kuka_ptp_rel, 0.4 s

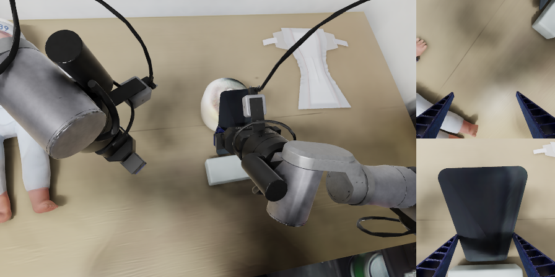R joints -50 -22 68 -107 -3 87 -11, 404 11 106, 69 9 -71, 13 -99 0, 88. L joints -41 86 -45 -119 80 64 89, 339 281 168, 18 -18 -97, -72 -70 0, 102. Camera 152 199 709, 34 -18 -93, -7 -98 16

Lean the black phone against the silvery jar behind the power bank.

R: PTP_REL {A1 0.84, A2 0.17, A3 0.96, A4 1.10, A5 1.15, A6 -1.28, A7 0.67}
R: GRIP(47.3)
L: GRIP(103.4)
